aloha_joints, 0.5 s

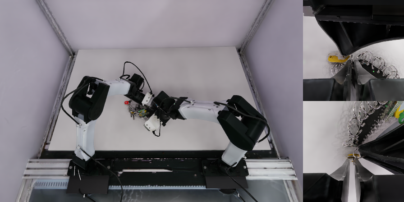R joints 49 100 55 -21 -2 -88, 276 -34 43, 25 34 -91, 61 67 42, 3. L joints -28 123 74 -32 68 91, 287 -6 43, -38 -85 -36, -87 46 -17, 2. Camera -115 -1 853, 49 3 -87, 0 -100 -3
[-0.493, 2.151, 1.290, -0.565, 1.187, 1.591, 0.02, 0.852, 1.750, 0.966, -0.358, -0.035, -1.544, 0.04]

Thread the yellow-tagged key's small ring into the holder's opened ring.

[-0.493, 2.151, 1.290, -0.566, 1.187, 1.591, 0.00, 0.854, 1.752, 0.971, -0.367, -0.036, -1.546, 0.00]
